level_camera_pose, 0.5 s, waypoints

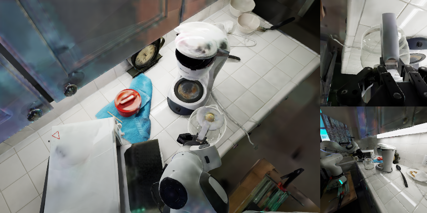R 139 752 257, 34 71 62, -87 0 48, 28. Camera 907, -1 89 46, 100 1 0
R535688314534571562413500548028

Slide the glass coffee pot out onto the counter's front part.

R535693313535569563413500549000
